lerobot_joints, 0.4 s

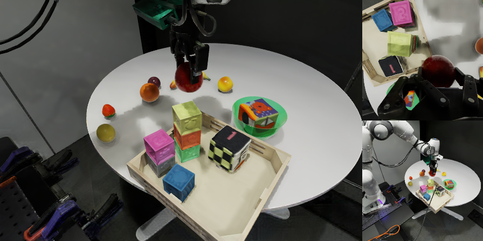R joints -16 19 3 -115 -3 133 11, 581 -136 196, -2 -1 -100, 37 93 -1, 70. Camera 210 -436 461, 56 50 -66, 64 -77 -2
{"j1.pos": -16.3, "j2.pos": 18.8, "j3.pos": 3.5, "j4.pos": -114.9, "j5.pos": -2.8, "j6.pos": 132.5, "j7.pos": 10.8, "grip.pos": 80}

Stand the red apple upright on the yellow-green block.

{"j1.pos": -20.7, "j2.pos": 7.0, "j3.pos": 1.8, "j4.pos": -124.1, "j5.pos": -0.5, "j6.pos": 131.0, "j7.pos": 2.7, "grip.pos": 34}
